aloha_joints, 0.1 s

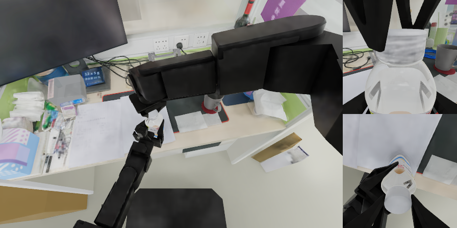R joints -70 -2 103 -86 -93 -58 65, 489 93 182, -1 1 -100, 52 -85 -1, 38. L joints -11 -3 -15 84 -1 -2 18, 496 87 106, 95 -30 1, -30 -95 0, 55. Torso joints 20. Base. Camera 220 24 629, 50 0 -86, 0 -100 0
[-0.194, -0.052, -0.258, 1.468, -0.010, -0.039, 0.310, 0.55, -1.228, -0.030, 1.792, -1.495, -1.622, -1.008, 1.131, 0.38, 0.020, 0.000, 0.000, 0.000]

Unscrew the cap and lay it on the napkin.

[-0.196, -0.051, -0.261, 1.471, -0.009, -0.042, 0.302, 0.15, -1.290, -0.009, 1.881, -1.501, -1.570, -0.695, 1.159, 0.00, 0.020, 0.000, 0.000, -0.001]
